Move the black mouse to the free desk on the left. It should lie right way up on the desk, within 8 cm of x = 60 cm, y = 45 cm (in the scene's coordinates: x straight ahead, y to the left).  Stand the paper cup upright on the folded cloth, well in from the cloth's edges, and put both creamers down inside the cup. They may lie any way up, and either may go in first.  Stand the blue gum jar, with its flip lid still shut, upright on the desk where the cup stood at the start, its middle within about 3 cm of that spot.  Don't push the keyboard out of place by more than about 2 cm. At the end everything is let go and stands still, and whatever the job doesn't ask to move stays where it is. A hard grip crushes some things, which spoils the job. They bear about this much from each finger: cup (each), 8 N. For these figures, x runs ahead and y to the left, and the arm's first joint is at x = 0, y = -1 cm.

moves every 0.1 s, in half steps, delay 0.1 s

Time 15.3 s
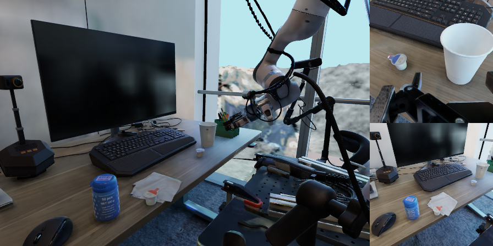C513 R546560480414550507511505599088e615428410

R502484501
R501482503
R500482504
R500482504
R500482504
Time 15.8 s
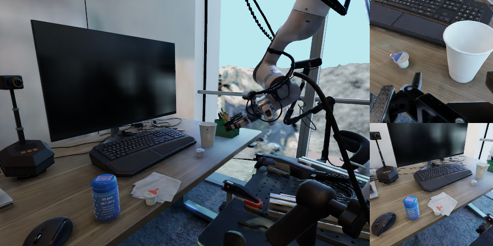C513 R546559480414551507511505599088e615428409

R499486502
R499492502
hold
hold
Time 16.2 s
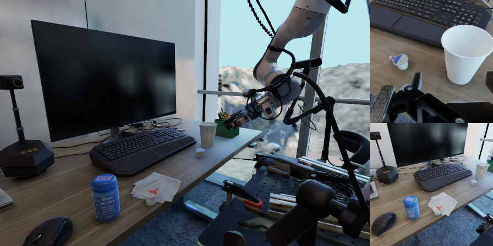C513 R547557480414551507511504599088e615427408

R496504499
R498504499
R492518510505508504500
R486534520510516508500
R482548529512528513500
R479564532511534515500
R500500500500500500500
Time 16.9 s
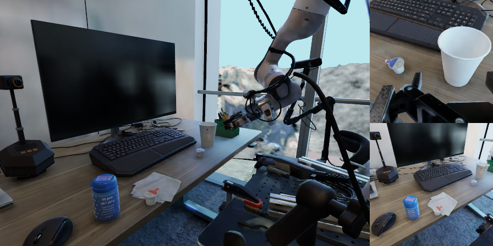C513 R546558481413548513517504598088e614428409

R500500500500500500500
R499494497
R496490505
R496492505
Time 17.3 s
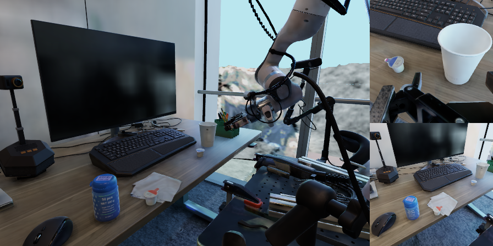C513 R546559481413548513517504598088e614428409

R497492503
R497492503
R498484506504498489500
R498476506506496479500
R498476510506492472500
R493478512502490473500
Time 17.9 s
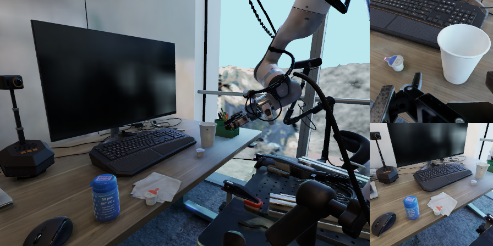C513 R547557482416553512515502599088e614426407

R489492517501484477500
R488508525500482483500
R486524535501478487500
R486536542502476490500
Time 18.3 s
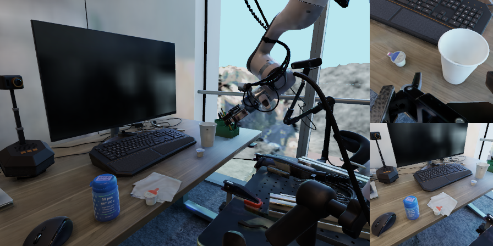C513 R546553483421561504505500600088e612424405

R479548543501478496500
R475554542499482502500
R474562539499486508500
R475568537497490514500
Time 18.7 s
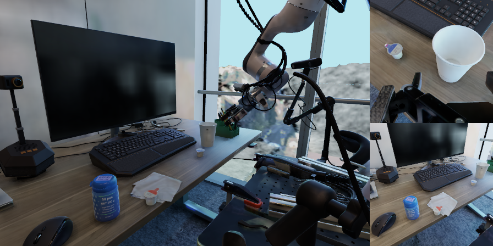C513 R545557487422563497496500600088e611429410

R474566535499492519500
R474566533500492522500
R471556530501490524500
R468548526502490527500
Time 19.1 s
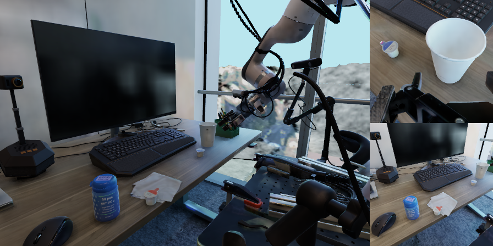C513 R543563490418557492492503600088e611437416

R458538520504492529500
R449532514503492531500
R442532512504494527500
R437532512505498526500
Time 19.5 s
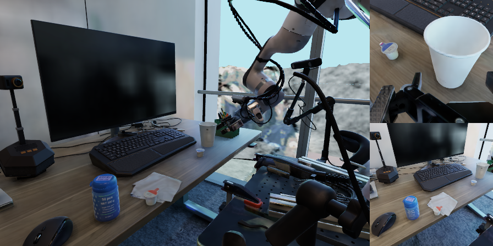C513 R540567490414549487487504599088e612444420

R435532511505500519500
R434532511506502517500
R438530510506502513500
R444528510506504511500
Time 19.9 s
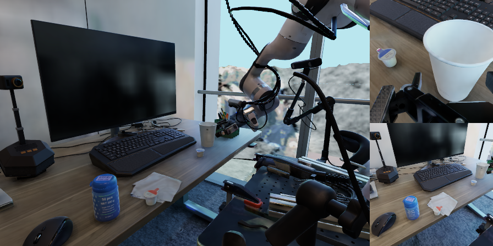C513 R533569489411544486486503599088e611449423

R456524513507504509500
R468522515508504507500
R478520517507504505500
R483520517507504505500
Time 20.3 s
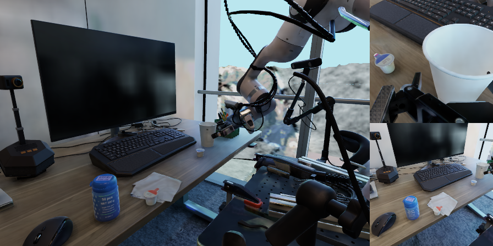C513 R530570488411542485485503599088e610451424

R483520517507504505500
R482520514507504505500
R485520511505504504500
R488518508
